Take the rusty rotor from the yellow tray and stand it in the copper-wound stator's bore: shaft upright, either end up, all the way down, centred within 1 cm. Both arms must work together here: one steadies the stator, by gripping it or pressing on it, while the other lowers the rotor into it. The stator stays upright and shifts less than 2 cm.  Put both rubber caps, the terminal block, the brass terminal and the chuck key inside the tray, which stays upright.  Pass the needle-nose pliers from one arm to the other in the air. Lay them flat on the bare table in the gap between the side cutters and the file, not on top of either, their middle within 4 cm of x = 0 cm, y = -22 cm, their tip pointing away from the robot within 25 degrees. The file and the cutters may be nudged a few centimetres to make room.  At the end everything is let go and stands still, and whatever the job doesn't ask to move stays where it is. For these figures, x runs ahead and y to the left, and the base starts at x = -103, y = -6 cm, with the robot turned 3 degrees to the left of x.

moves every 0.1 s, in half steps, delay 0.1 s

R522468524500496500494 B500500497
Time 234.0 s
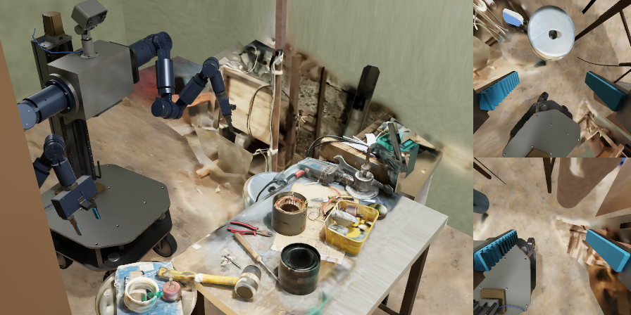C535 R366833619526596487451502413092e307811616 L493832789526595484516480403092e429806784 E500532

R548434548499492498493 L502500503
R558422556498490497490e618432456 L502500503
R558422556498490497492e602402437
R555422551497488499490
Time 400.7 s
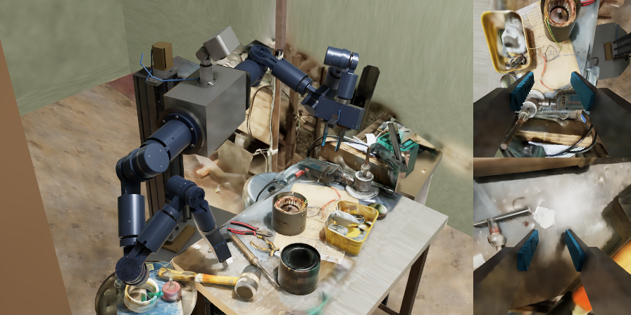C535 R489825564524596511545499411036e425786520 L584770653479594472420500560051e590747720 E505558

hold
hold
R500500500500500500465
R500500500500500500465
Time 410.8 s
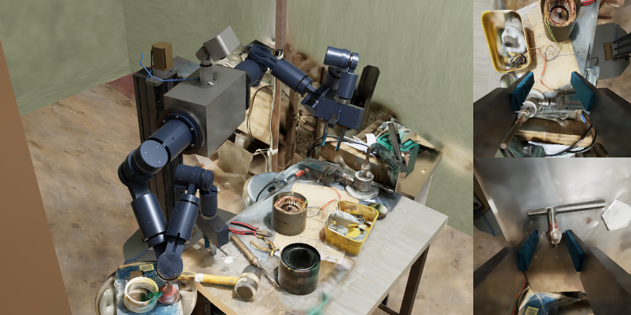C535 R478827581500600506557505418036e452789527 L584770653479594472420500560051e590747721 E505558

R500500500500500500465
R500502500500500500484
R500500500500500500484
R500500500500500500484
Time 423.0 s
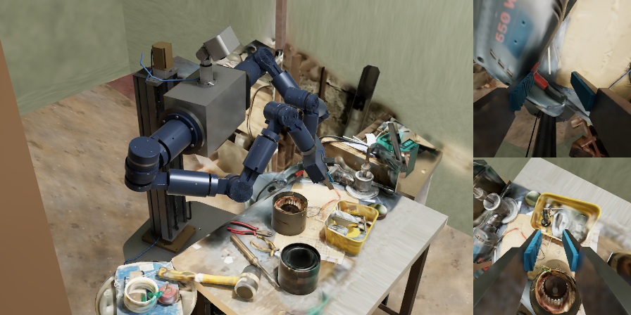C535 R580780611551586502490509401028e503766586 L567814678499600505497505400051e585777727 E505558

hold
L498510501500500500475
L494520502502500499475
L496526506502500499478
L498526505500500500483e505508517
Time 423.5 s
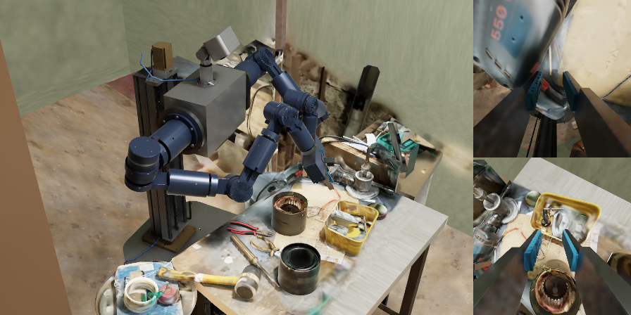C535 R580780611551586502490509401028e503766586 L567817678500600506497506400023e584778727 E505558

L498522505501498502495e504506516
L500524504
L500528504
L500524506
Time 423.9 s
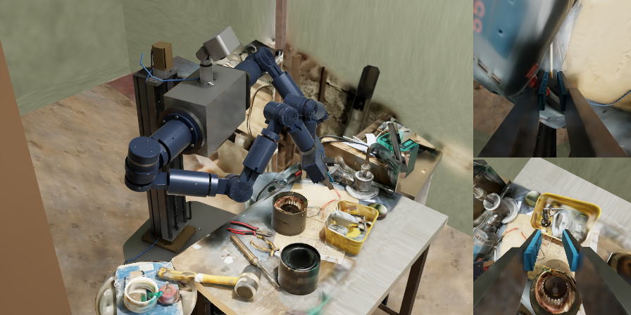C535 R580780611551586502490509401028e503766586 L567823679499600506498506400013e584780730 E505558

L502520504
L501518502
L500512500e487520501
L500508500e484520498
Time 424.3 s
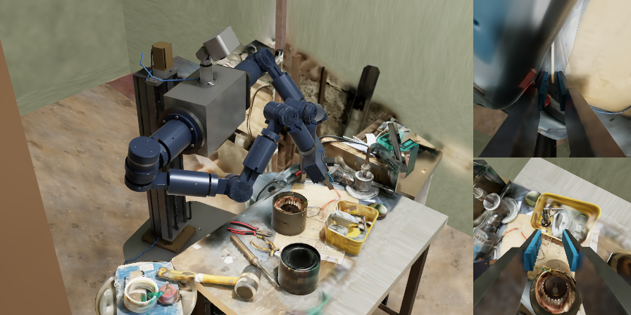C535 R580780611551586502490509401028e503766586 L567826680499600506498506400012e584782732 E505558

L500504500
L500502500
L501500502500502500488
L501500502500502500488
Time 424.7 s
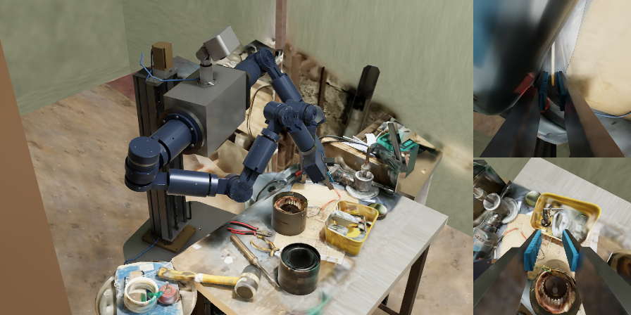C535 R580780611551586502490509401028e503766586 L567827680499600506498506400006e582784732 E505558

hold
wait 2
L502498495500496500500
L506496489500490500500
L512498487499482498500
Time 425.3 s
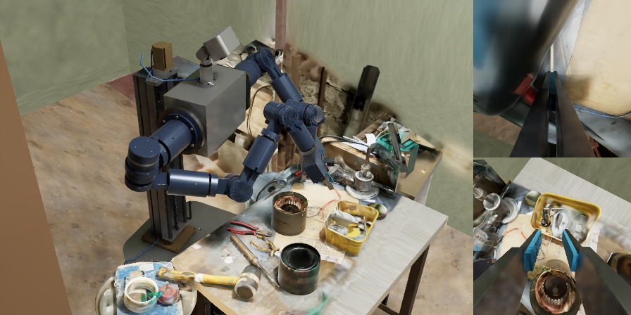C535 R580780611551586502490509401028e503766586 L567827679499600506499506400000e582784732 E505558

L511500485499476498500
L511500485500476500500
L511502485500478500500
L505502491500488500500
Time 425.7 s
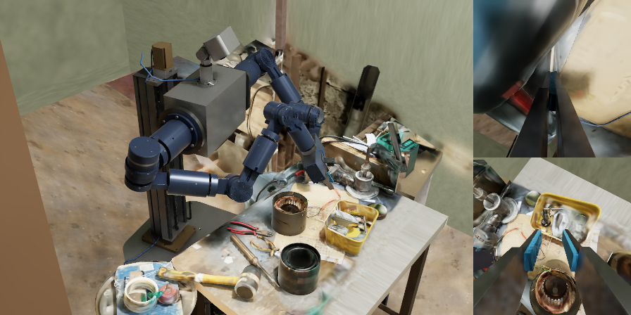C535 R580780611551586502490509401028e503766586 L570827677499600506517506402000e581784730 E505558

hold
L500500500498500501514
L500500500500500500511
hold
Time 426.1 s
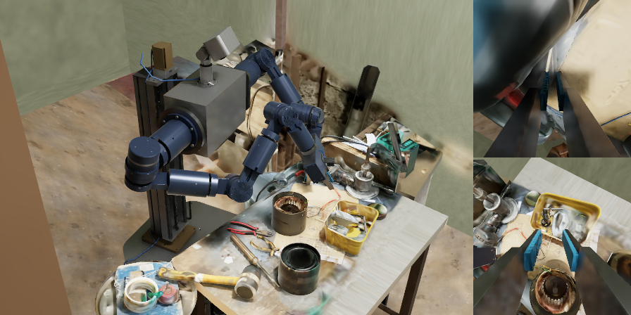C535 R580780611551586502490509401028e503766586 L571827676498600506520506402012e581784729 E505558

hold
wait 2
L501476497500502500500
L501454497
L511428485500514500509
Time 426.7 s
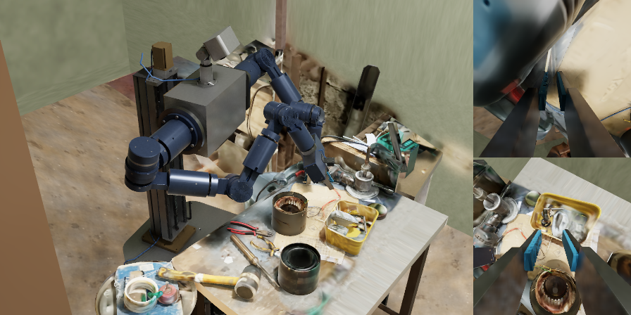C535 R580780611551586502490509401028e503766586 L571824675499600506520506402013e582781727 E505558

L518408471500526500509
L519398468500528500511
L519398468500528500509e525394470
L511442480497514499500e520432492
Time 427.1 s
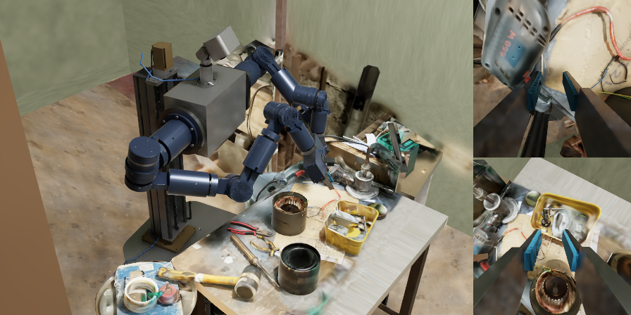C535 R580780611551586502490509401028e503766586 L574804670499600506502506400029e585768720 E505558

L505484496
hold
hold
hold
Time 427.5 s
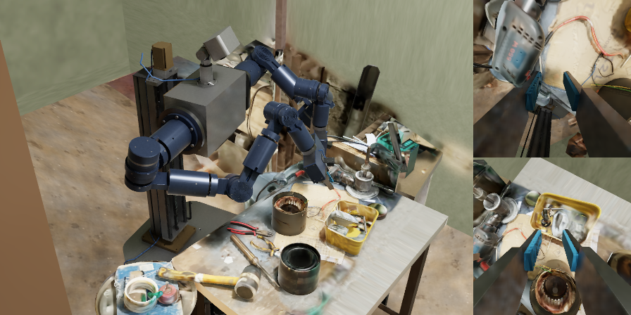C535 R580780611551586502490509401028e503766586 L575799668500600505498505400030e587760718 E505558

hold
hold
hold
hold
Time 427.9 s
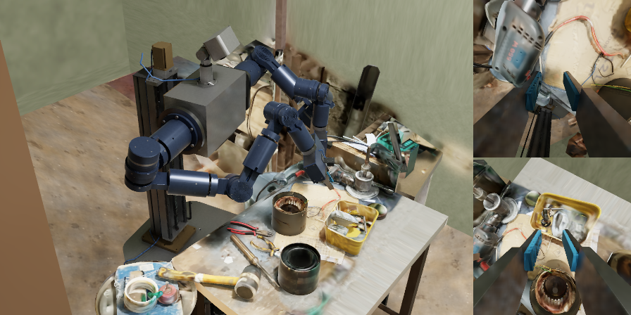C535 R580780611551586502490509401028e503766586 L575799668500600505498505400030e587760718 E505558

hold
hold
hold
hold
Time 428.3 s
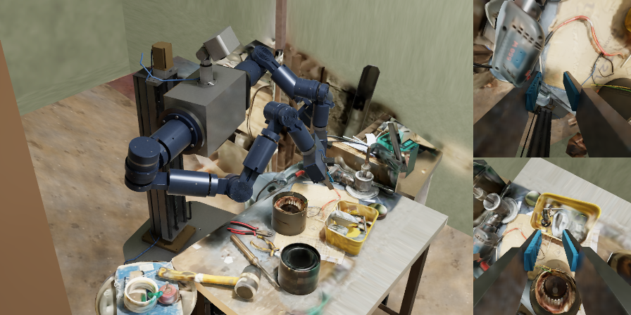C535 R580780611551586502490509401028e503766586 L575799668500600505498505400030e587760718 E505558

hold
hold
hold
hold
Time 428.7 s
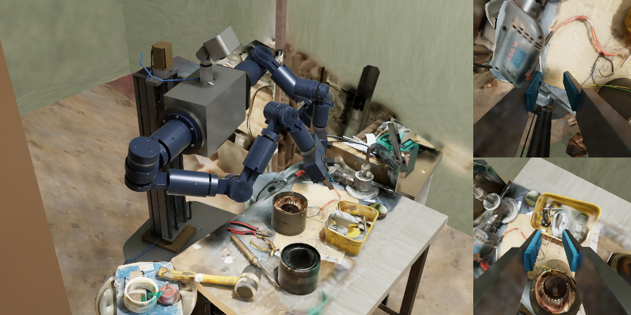C535 R580780611551586502490509401028e503766586 L575799668500600505498505400030e587760718 E505558

done
